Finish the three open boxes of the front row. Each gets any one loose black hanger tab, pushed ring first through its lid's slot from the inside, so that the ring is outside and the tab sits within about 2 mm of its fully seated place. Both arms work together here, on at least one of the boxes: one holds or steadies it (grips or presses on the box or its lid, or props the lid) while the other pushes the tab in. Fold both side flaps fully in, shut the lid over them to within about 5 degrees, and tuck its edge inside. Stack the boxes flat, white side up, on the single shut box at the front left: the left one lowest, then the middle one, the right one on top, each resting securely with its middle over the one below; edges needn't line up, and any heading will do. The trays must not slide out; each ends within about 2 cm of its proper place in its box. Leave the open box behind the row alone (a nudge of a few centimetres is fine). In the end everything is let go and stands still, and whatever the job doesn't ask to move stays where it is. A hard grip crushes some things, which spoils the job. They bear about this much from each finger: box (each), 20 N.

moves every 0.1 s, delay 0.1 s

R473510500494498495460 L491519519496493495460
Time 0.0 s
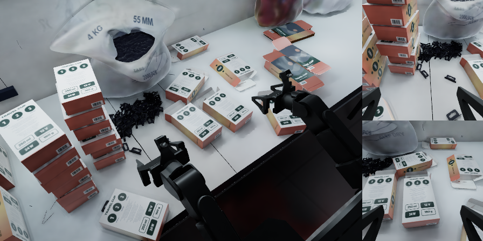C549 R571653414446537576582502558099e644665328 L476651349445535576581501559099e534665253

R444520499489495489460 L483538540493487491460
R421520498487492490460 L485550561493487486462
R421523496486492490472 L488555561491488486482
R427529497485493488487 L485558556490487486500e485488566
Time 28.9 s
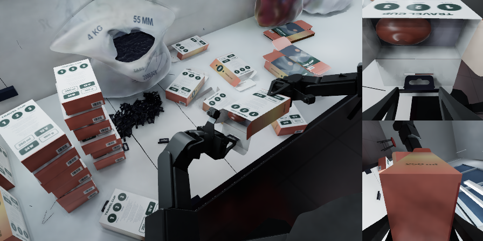C549 R571647395423490437489405530055e666609394 L536656364579544543558468425051e487643269

L506498506
L506498505
L506499505
L506501505502500499490
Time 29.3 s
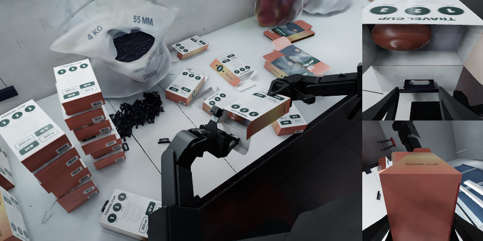C549 R571647395423490437489405530055e666609394 L538656365579545543558469425051e488644271

L505500504
L505501503501499498490
L505502502502499498490
L507503501
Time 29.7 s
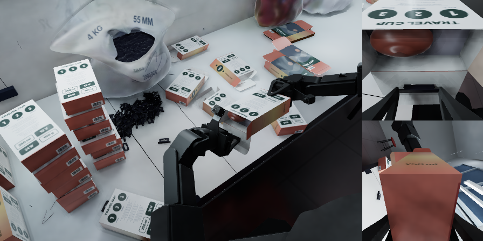C549 R571647395423490438489405530055e666609394 L540656367579542544558470424051e489645272

L506503501
L506502502
L506501503
L507501502
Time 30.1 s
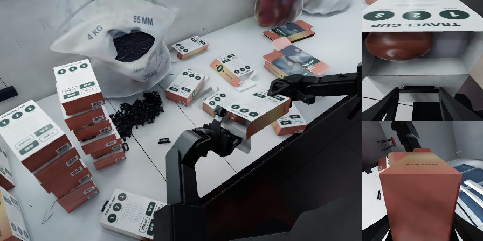C549 R571648395422490438488405530055e666609394 L541657368579542545559470425051e490646273

L507500501
L506499501
L505499500
L505499500
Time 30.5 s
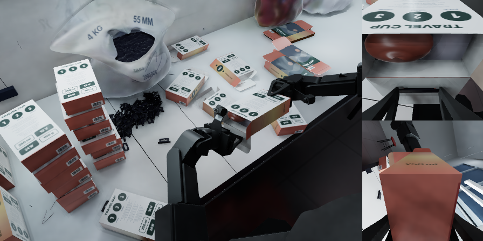C549 R571648395422490438488405530055e666609394 L541657368579542545559470425051e491646273

L505499500
L505499500
L504499500
L504499500
L504499500
L503498500
L504498500500500499530
L504498500500500499530
L504498500501501499520
L503498500
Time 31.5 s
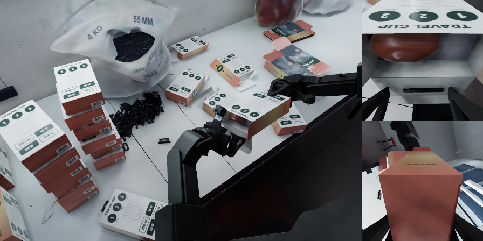C549 R571648395422490438488405530055e666609394 L541657368579542545559469425079e491646273

L503498500
L503498500
L503498500
L497497497
L492496493
L485487488
L479481484
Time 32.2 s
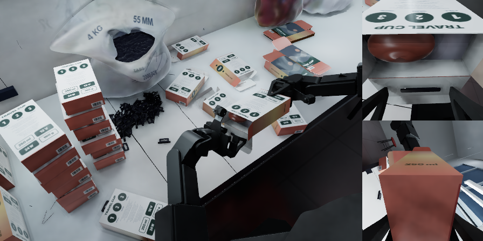C549 R571648395422490438488405530055e666609394 L541655367581538544556467424079e490645271

L476471482500499503500
L478462484500499503500
L493463482502500504500
L506470478503500504500
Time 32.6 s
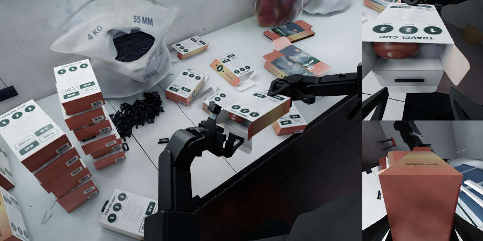C549 R571648395423490438488405530055e666609394 L536644361580540544558466426079e485642267

L515485489502501503500
L517497503
L508503513
L503503514
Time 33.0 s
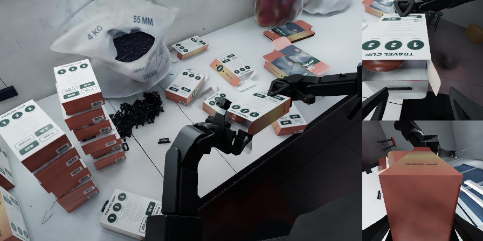C549 R571648395423490438488405530055e666609394 L544640360581539544557468424079e485642267

L485508515
L476508516
L479509518498498501500
L485508520
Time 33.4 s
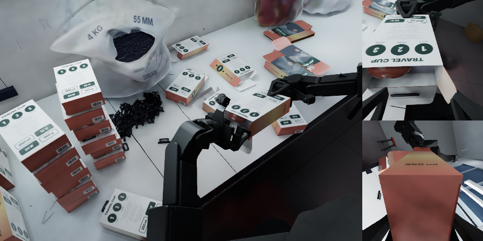C549 R571648395422490438488405530055e666609394 L539643365580540544557469424079e486642272

L497506519
L503505518
L505503513
L503502510
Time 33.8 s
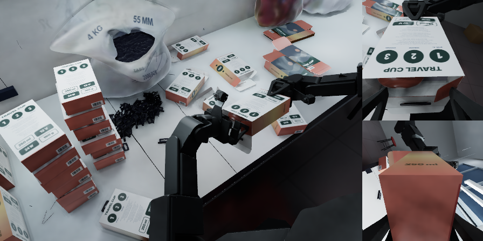C549 R571648395422490438488405530055e666609394 L542645371581539544557468424079e488643277

L491501503
L482501499
R500499498 L465501493
L448502488499497503500
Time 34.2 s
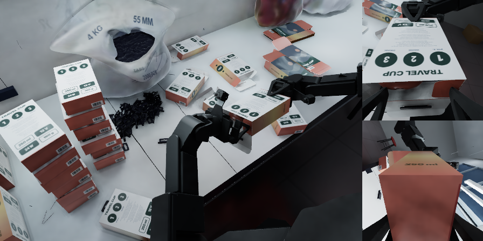C549 R571648395423490438488405530055e666609394 L541644370583537542554468422079e487641278

L445510502497496504500
L453512518497496503500
L482507525498497501500e502497520
L505504520e510506517
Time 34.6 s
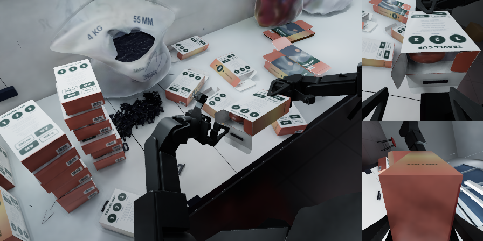C549 R571647395423490437488405530055e666609394 L526647374580541544557468424079e483638278

L516500509
L511499500
L505498488
L504493481
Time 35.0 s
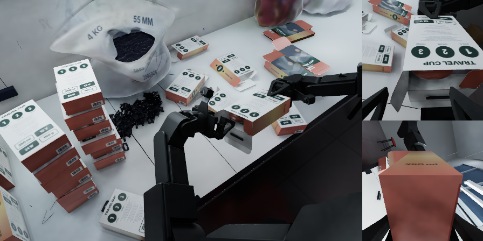C549 R571647395423490437488405530055e666609394 L534647376581540544557466425079e486640281

L505492480
L505493482
L510495492
L513497499
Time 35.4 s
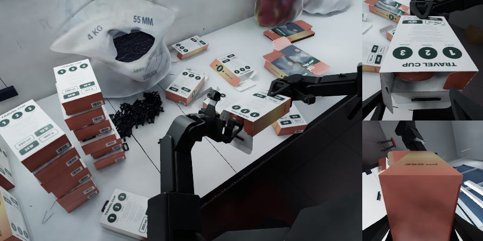C549 R571647395423490437488405530055e666609394 L538645371580540544558467425079e487642278

L512499504
L512498505
L507499502
L506498500
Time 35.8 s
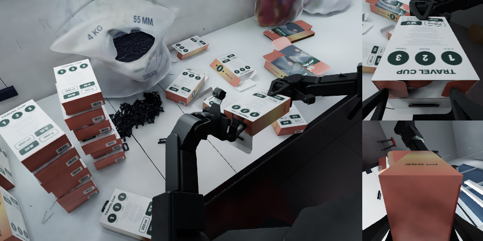C549 R571648395423490438488405530055e666609394 L540645373579542545559467426079e489643278

L501501494502501499500
L496505488503500498500
L487511481502499497500
L478517475501498497500
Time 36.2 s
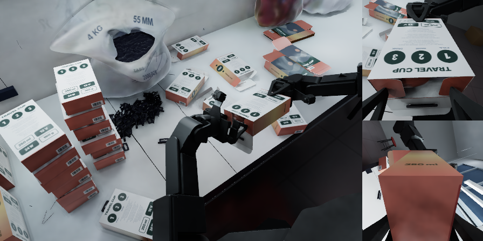C549 R571648395422490438488405530055e666609394 L542646370582536545556469423080e489644275

L473518478500496499500
L473516484499496500500
L482510492
L486507497498497501500
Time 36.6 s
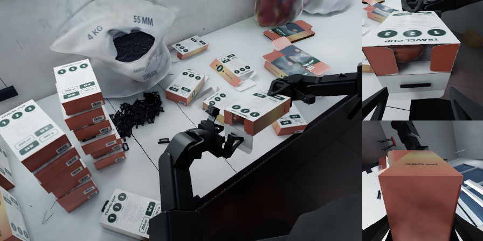C549 R571648395422490438488405530055e666609394 L537650364582532547556469423080e489645268

L488505498498498501500
L489505497498498502500
L489506497498498502500
L489505497498498502500
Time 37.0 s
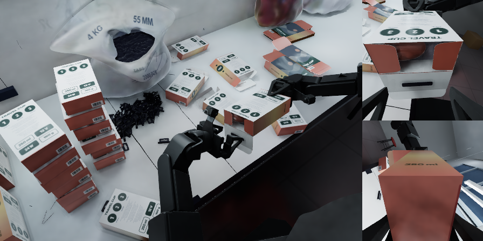C549 R571648395423490438488405530055e666609394 L536650364582532548556469423080e489645268

L491504498
L495502499
L498502499
L498502499
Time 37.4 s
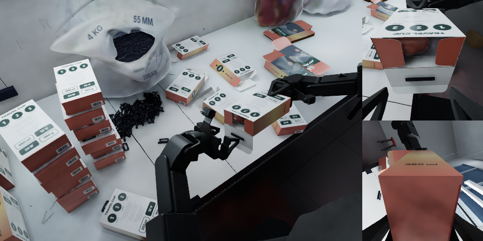C549 R571648395423490438488405530055e666609394 L534651364581533548558469424080e488645267

L498501500
hold
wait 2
L504519494505496493487
L509539487510492487487
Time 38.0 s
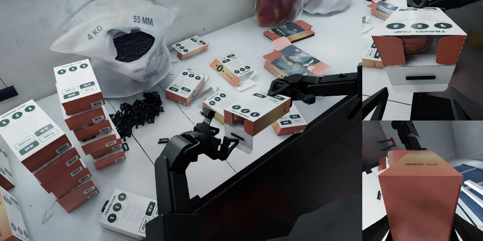C549 R571648395423490438488405530055e666609394 L533652363580530552559473424073e492647264

L516556483504493485495
L520552488502496488500
L518531503503497494500
L518519512501498496500
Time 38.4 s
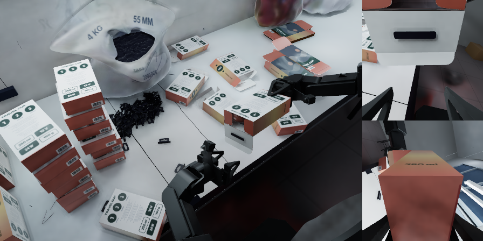C549 R571648395423490438488405530055e666609394 L538674357579518559561469427066e506657258

L527506519501500497500
L533502523
L529494521502501498500
L523490518502501497500e508503516
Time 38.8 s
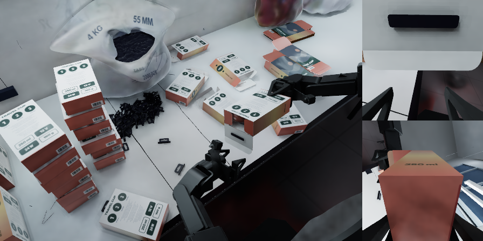C549 R571648395423490438488405530055e666609394 L547676364579516559561468427066e513660263

L508485511e496498508
L499479505
L491475503503501502500
L489473500504501502500
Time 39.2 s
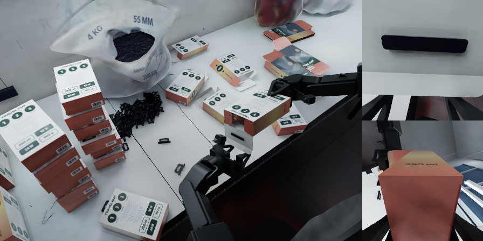C549 R571647395423490438488405530055e666609394 L547673366579516560561465429066e513660264

L495474502504502501500
L501475506504502501500
L504478508504502501500
L505479507505502500500
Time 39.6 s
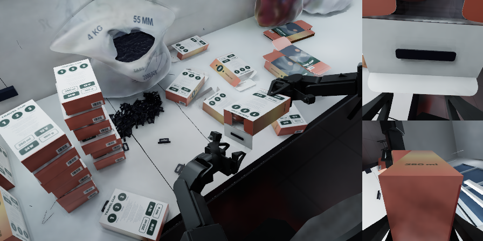C549 R571647395422490438489405530055e666609394 L544670365579518559561465429067e510659264

L510483509511499493500
L514487510516495487500
L515495513514493481500
L517500509513493480500
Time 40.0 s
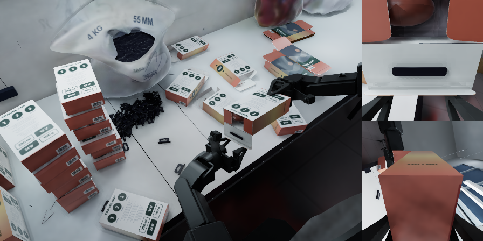C549 R571647395422490438489405530055e666609394 L547666367576496564561471426067e516661265

L511495510511493482500
L504489509510494483500e514503507
L501493505506497492500e495498502
L501495501
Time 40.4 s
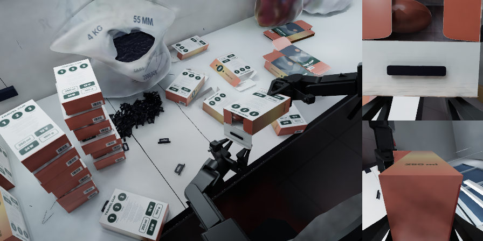C549 R571647395422490438489405530055e666609394 L549665370567473569561467428067e526664267

L495491498
L491488496
L489487494501501502500e477493493
L488483493502501502500e472491491
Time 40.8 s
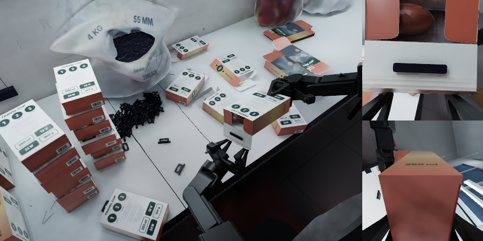C549 R571647395422490438489405530055e666609394 L546665368566474570561464429067e520663265

L487480491498505510500
L486476495493508514500
L489469497493510518500
L491464500493510519500
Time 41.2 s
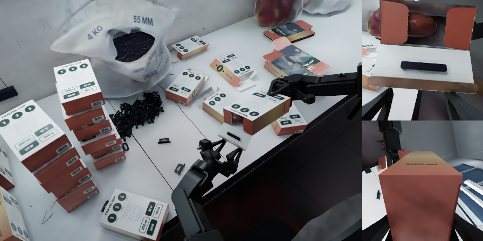C549 R571647395422490438489405530055e666609394 L538662365574496567561463430067e506657260

L498460502497508514500
L500457504500507509500
L506460506501506504500
L508463508503505505500
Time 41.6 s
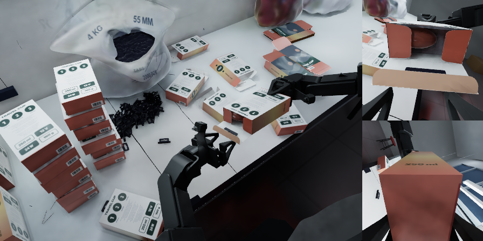C549 R571647395422490438489405530055e666609394 L533652366577513562562465430067e493649261

L512471508503504502500
L514477510503503501500
L517483511503503500500
L520484511504503499500
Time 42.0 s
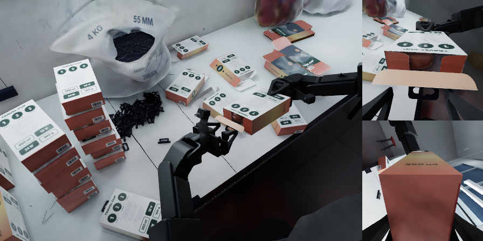C549 R571647395422490438489405530055e666609394 L534647369578515561562466429067e490647265

L522486511503503499500
L520488510503503500500
L515487506504503500500
L512487503503502499500
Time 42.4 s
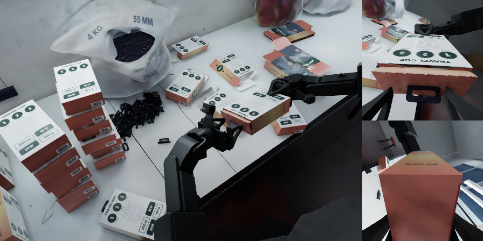C549 R571647395422490438489405530055e666609394 L539646372578514561561466429067e492647268

L509490502503502500500
L510489501503502500500
L509490501503502500500
L510489501503503499500
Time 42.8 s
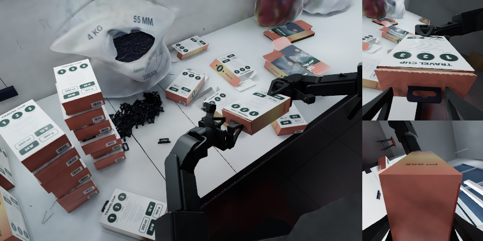C549 R571647395422490438489405530055e666609394 L539645372578515561562467429067e492648269

L508492501
L505494501
L503496500
L503496500
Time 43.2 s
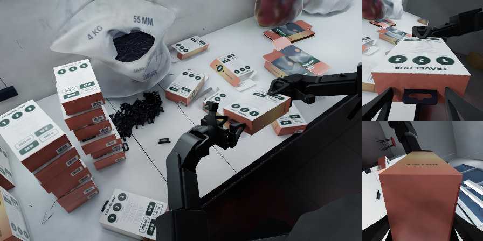C549 R571647395423490438489405530055e666609394 L540644372579514560561467428067e492648270

L502496500
L502496501
L502497501
L502497501
L492498493511501507513
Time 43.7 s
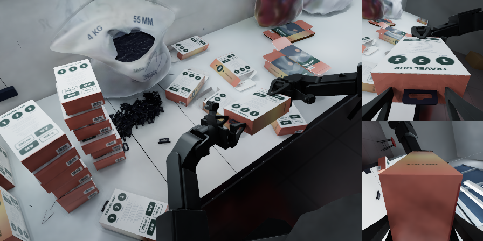C549 R571647395423489438489405530055e666609394 L540644372579514559560467427067e492648270

L483498485520503514513
L480501487520501515507
L479507493519499517500
L487505495520500514500
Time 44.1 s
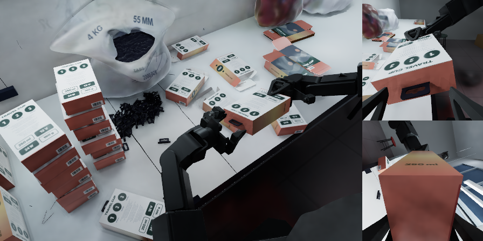C549 R571647395422490438489405530055e666609394 L537643368580514559558509419079e494649269

L495503498520501513500
L497500498520501512500
L495498497522501513500e495498489
L495498494522502514500e477486481
